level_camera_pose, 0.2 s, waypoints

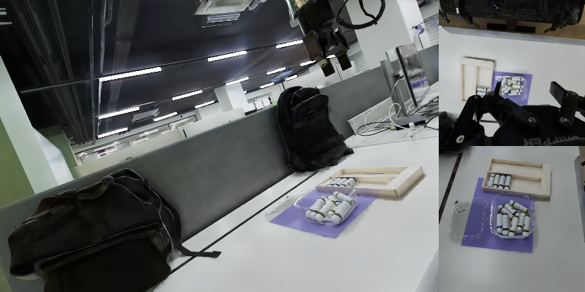R 324 -33 546, 6 100 -3, -81 3 -58, 82. Camera 362, -2 5 100, 93 37 0
R581492386506600497419503442082

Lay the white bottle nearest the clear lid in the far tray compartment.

R581494388506600497419503442044
